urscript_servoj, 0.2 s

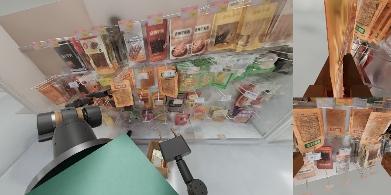R joints 111 -126 43 59 76 -9 -92, 378 271 800, 45 89 5, -89 45 -1, 72. L joints -74 -29 75 -35 10 -115 98, 339 784 912, 65 -75 11, 73 58 -36, 4. Base. Head 49 43. Camera 126 40 1356, 45 64 -62, 73 -66 -16
servoj([1.9312, -2.1964, 0.7581, 1.0294, 1.3291, -0.1615, -1.6140]) # right
rq_move(1) # right
servoj([-1.2911, -0.5073, 1.3011, -0.6029, 0.1688, -1.9997, 1.7139]) # left
rq_move(240) # left
set_base([0.000, 0.000, 0.0000])
set_head([0.8507, 0.7512])

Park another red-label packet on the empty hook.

servoj([-1.2797, -0.5072, 1.2821, -0.6150, 0.1676, -1.9980, 1.6996]) # left
rq_move(248) # left
set_base([0.000, 0.000, -0.0014])
set_head([0.8494, 0.7517])
